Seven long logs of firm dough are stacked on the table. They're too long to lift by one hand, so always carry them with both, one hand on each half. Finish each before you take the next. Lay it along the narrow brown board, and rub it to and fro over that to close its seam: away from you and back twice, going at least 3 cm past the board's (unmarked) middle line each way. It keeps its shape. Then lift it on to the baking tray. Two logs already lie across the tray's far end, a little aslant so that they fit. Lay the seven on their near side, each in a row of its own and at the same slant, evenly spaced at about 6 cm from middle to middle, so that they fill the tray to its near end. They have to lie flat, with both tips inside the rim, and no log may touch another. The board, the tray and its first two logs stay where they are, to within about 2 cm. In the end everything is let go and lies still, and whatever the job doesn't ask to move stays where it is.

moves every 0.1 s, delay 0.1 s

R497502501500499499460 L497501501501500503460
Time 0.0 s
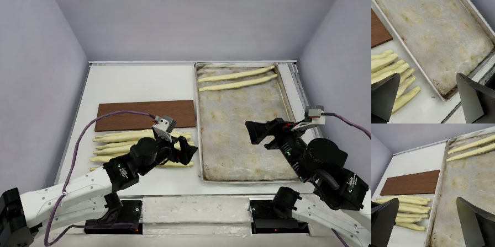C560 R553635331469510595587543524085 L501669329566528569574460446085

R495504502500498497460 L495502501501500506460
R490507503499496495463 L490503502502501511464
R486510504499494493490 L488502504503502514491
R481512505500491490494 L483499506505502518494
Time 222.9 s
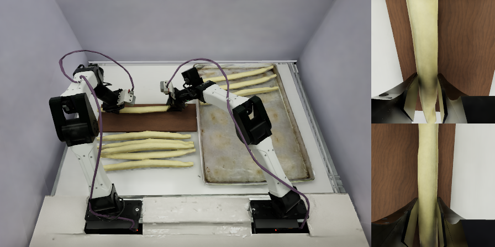C560 R476705390414551496488487598027 L424706388544589509497511401028

R511510505494501494490 L512510509495501496490
R512511501494501494490 L514511505494501496490
R511511499494501494490 L513512502494501496490
R510510500494500494490 L512511503495501496490
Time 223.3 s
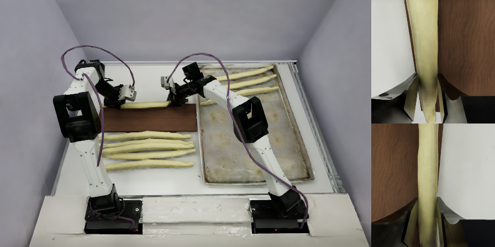C560 R477704395414551496488487598027 L425705393545589509497512401028

R509511499495500494490 L511511501495501496490
R509514496494500495490 L511514498495501497490
R509516492494501495490 L511516496494501497490
R509514491494501495490 L511514494494501497490
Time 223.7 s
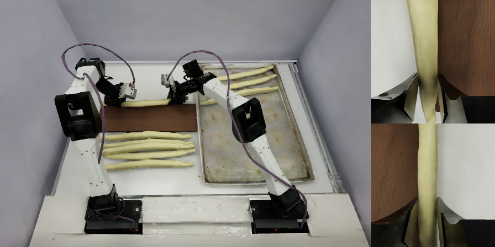C560 R477703397414552496487486598027 L425704395545589510498512401028

R508511489494501495490 L510513493495501497490
R508511489494501495490 L510512493495501497490
R508511489494501495490 L510513493495501497490
R509512490494501495490 L510513493495501497490
R509512490494501495490 L510513493495501497490
R509511491494501495490 L510513493495502497490
R508509492495502494490 L509511495496502497490
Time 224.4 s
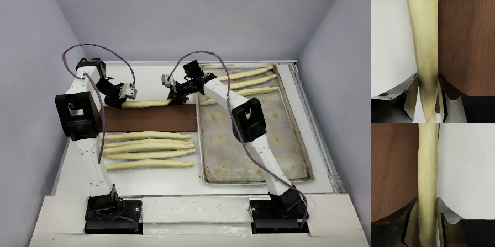C560 R478704396414551495487488598027 L425705394546589508498510401028

R507505494496502495490 L507507497497502497490
R506502497498502496490 L505503499
R504499499500502497490 L503499501
R504498501500502497490 L502497502
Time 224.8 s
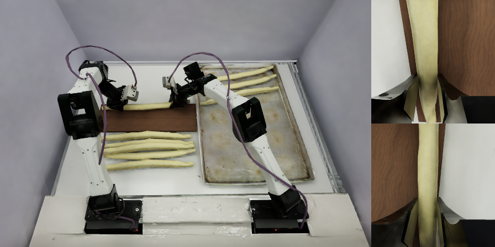C560 R480706394416553493487492599027 L427708392547588504498506400028

R503498501 L502497502
R502499502 L500497503
R501499503 L500497504
R501499503 L500497504
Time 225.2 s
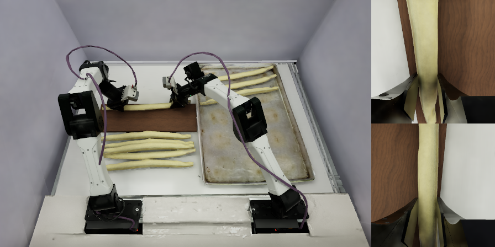C560 R480706394416554493487493599027 L428708392548588503498505400028

R500499503 L499497504
R500499503 L499497504
R500499503 L499497503
R500500502 L499498502
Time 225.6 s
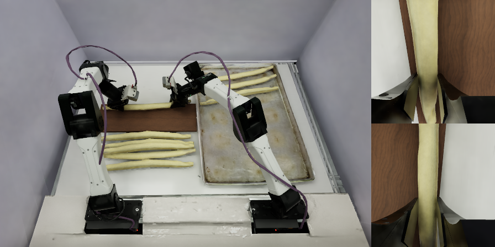C560 R480706394417555494487492599027 L428708392548587504497506400028

L498499501
L498499501
L499499501
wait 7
R498495497 L498497498
R498490493500501501490 L498494496500501501490
R498491484499502501490 L498494486
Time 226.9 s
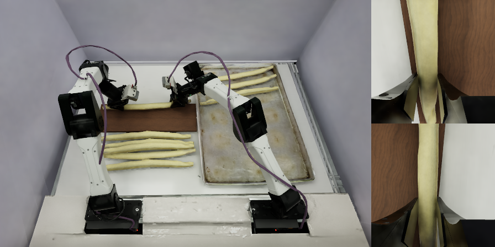C560 R481706394417556494488492599027 L428708393549587504497506400028

R499492474498502501490 L499494476499502501490
R498492462497502501490 L499495463498501501490
R497492455496501501490 L498495455497501501490
R496494455497501502490 L497495456498501502490
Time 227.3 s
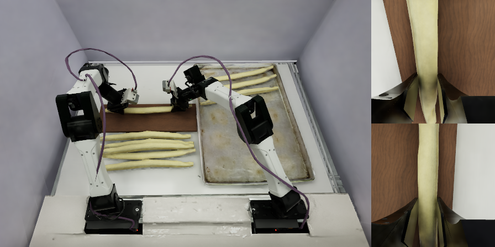C560 R482705386418557495490494599027 L429708386549587501495504400028

R495495459498501502490 L496496458498501502490
R495496465498501503490 L496496464
R495496472 L496497470499500502490
R495497478 L496497477
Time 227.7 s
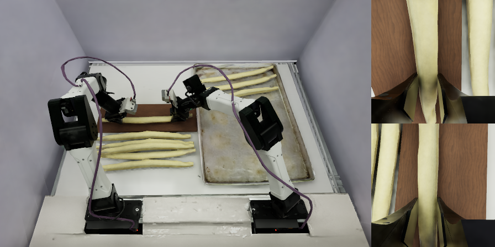C560 R482705373418557493490498600027 L429708373549587498494501400028

R495497483 L497497481
R496498488 L498499486
R496500492 L498499489
R497502495 L498502493
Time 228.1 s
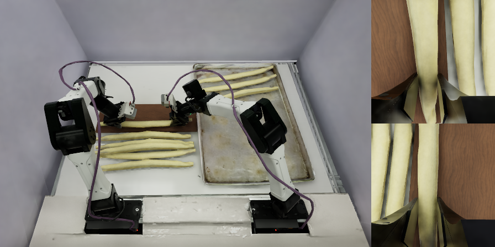C560 R481705369418557494491498600027 L428708369548588498494501400028

R497505496 L499504493
R497506496 L499505493
R498504497 L499503494
R497502499 L499501496
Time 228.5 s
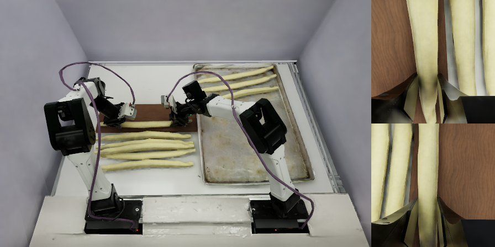C560 R481706369418556494491497600027 L428708369548588498493502400028

R498500500 L499499497
R497497501 L499497498
R497497501 L499497498
R497497500 L499498498
R497497500 L499497498
R497497500 L499497498
R497497500 L499498498
R497497500 L499498498
R497497500 L499498498
R497497500 L499498497
R497498499 L500499497
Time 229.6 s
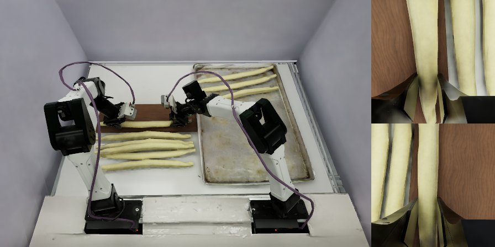C560 R481706369418556495491497600027 L428708369548588498493502400028

R497498499 L500500497
R498498499 L500500497
R498498500 L500500497
R498498500 L500500498
R498498500 L500500498
R498498500
R498499500
R498499500
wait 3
R498486502501499501505 L501492500501500500505
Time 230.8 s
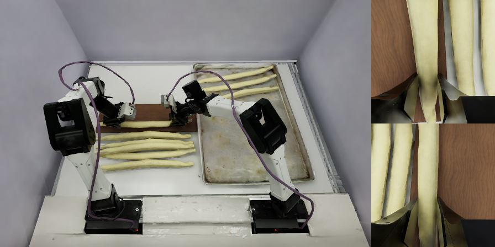C560 R480706369417556494491498600027 L428707368548588498493501400028

R498473503502499502500 L500484501
R498458502502500502500 L501470501
R499448499503500502500 L502459500
R505443498502500500500 L507453500
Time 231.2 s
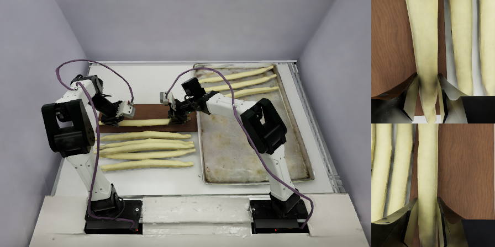C560 R479701370416555493491498600027 L426703369546589499494502400028

R512440498502500498500 L513450498
R526452501502499495500 L527460501500499496500
R539467502502498492500 L541471503499499494500
R545481503502498490500 L548482504499499493500
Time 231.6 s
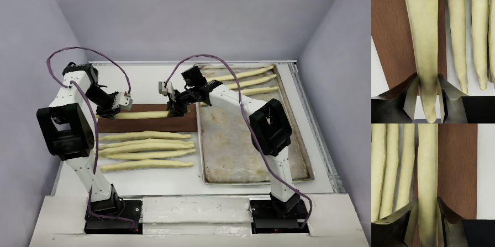C560 R480687371416555494490496599027 L428690370545589501495504400028

R551493505502498488500 L554490506499499491500
R553500507504497487500 L556492508500498490500
R556504510506497486500 L558493510501498489500
R559506511506497485500 L562493511502498488500
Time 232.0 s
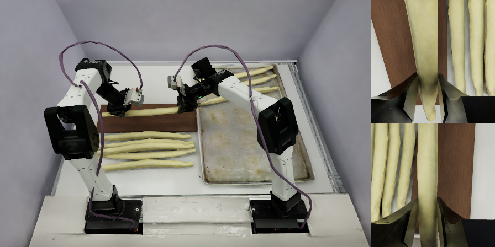C560 R492683373420559492489499599027 L439688371546589501497502400028

R561508510506497484500 L563493511502498487500
R561510510506496483500 L564493510501498487500
R562512510506496482500 L565493510501498486500
R563513510506496481500 L566493510501498486500
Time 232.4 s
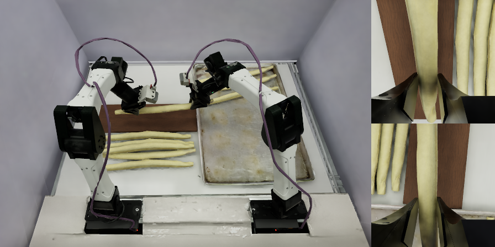C560 R505683378424565492487497599027 L453688374549587504499504400028

R564515510506496481500 L566494511501498486500
R564518510506496480500 L566494511501499486500
R565520511505496480500 L567494511501499485500
R565520511505496480500 L567495512501499485500
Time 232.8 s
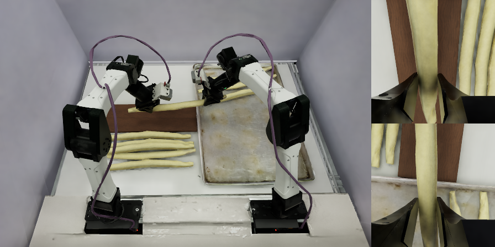C560 R517682381429570494486494599027 L465687376551585507502507400028

R566521512505496480500 L567496513500500486500
R567524513504496479500 L568497514499500486500
R567525513503495479500 L568498513499500486500
R567526513503495479500 L567498512499499486500
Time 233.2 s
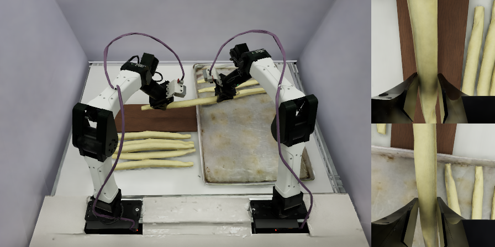C560 R533681385437577498484490598027 L481685380556582511505510401028

R566527511502494479500 L567497510499499486500
R567528511502495479500 L567497510499500487500
R567526511502495479500 L567496512500500487500
R567525511502494479500 L567496512500500487500
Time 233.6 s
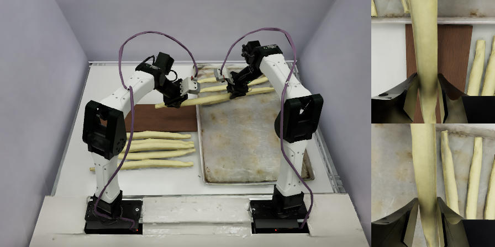C560 R547682390444583501483487598028 L496685382560579513508511401028

R567525511502494479500 L566495512501500488500
R567525512501494479500 L566496512501500488500
R567526511501494480500 L567496512502500489500
R567525511501494480500 L566497513502500489500
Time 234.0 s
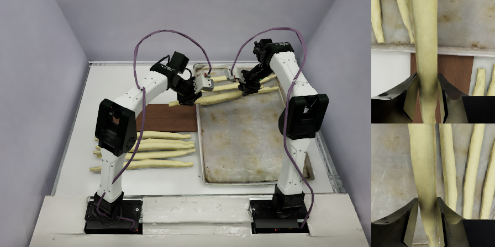C560 R561683394453588505480484597028 L510685385564575515511511401028

R568526510500494480500 L566498512503500489500
R568525510500494480500 L566498512503500489500
R567524510500494480500 L565498512504500489500
R565527508500495480500 L563504512504501489500
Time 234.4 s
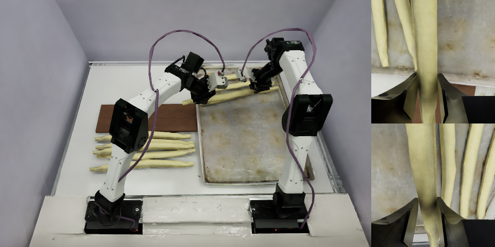C560 R576684399461592508478482596028 L525686389567572517513511402028

R560529507499495481500 L558508511504501490500
R554530506498495482500 L552510510503501490500
R546529506498495484500 L543508510504501491500
R537528505498495486500 L534509509504501492500
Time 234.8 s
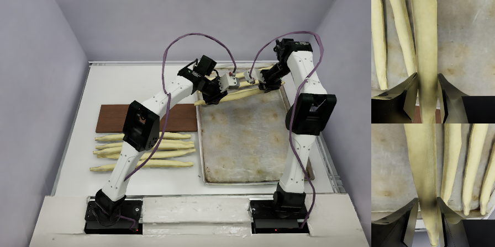C560 R588687402468594510476482595028 L537690390570569518515511402028

R530526503499495488500 L528508508505502493500
R527524502499495488500 L524507508505502493500
R526525501498496489500 L523509507505502494500
R525525498497496489500 L522509504504503494500
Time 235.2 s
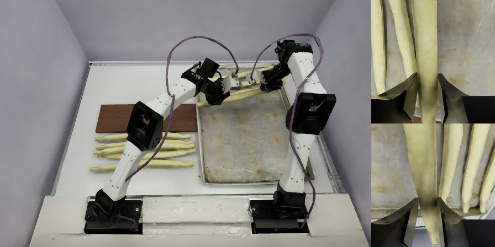C560 R590690404471595512475480595028 L540693392571568520516512402028

R524527496496497490500 L521511503503503495500
R523530494495497490500 L520514502502503495500
R522532493494497490500 L519517502502503495500
R522531493494497490500 L519517502503503495500
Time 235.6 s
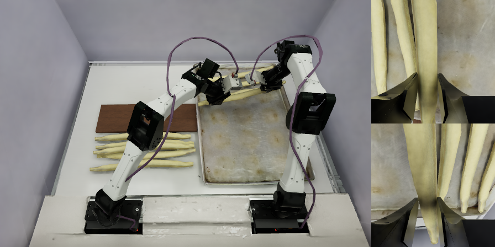C560 R591691405472595513474479594028 L540694393571567521517512402028

R522528493494497491500 L519514501503503495500
R521527491494497491500 L517512500502504496500
R521526490493497491500 L516510499502504496500
R521526490493497491500 L516509499502504496500
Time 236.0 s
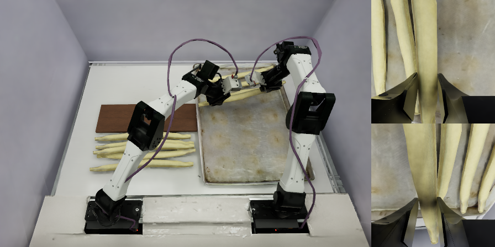C560 R591692406473595514474478594028 L541695393572566522517513402028

R520524490493497491500 L516509499502504496500
R520524490493497491500 L516509499502504496500
R519523490493497492500 L516508500502504496500
R517519490494498492500 L513504500502504497500
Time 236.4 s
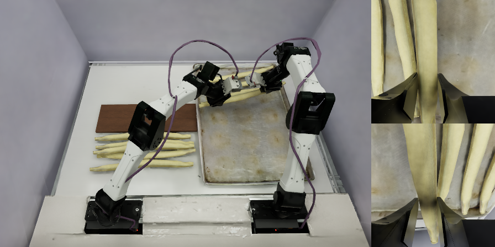C560 R592695406473595513473480594028 L542697393572566521518512402028

R513511491495498493500 L510498502504504497500
R510504493497498494500 L506491503505503497500
R507498496499499495500 L504486505506503497500
R505498496499500497500 L502487505505502498500
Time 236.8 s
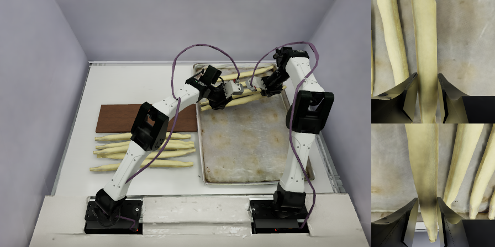C560 R595699405477597509471484594028 L545701392573566519517510402029

R503498496 L500489505505502499500
R501498496 L499490504504501499500
R500498497 L498491504503500500500
R500497497 L498491503
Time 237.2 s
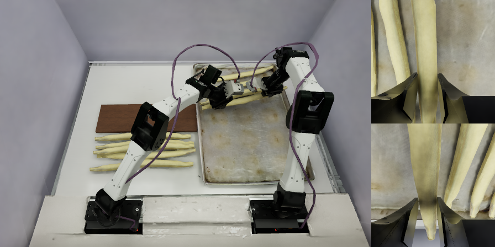C560 R596699404479597509469485594028 L546700392574564519514512402029

R499497497 L498492503
R499497498 L498492503
R499497498 L498492503
R499497498 L498492503
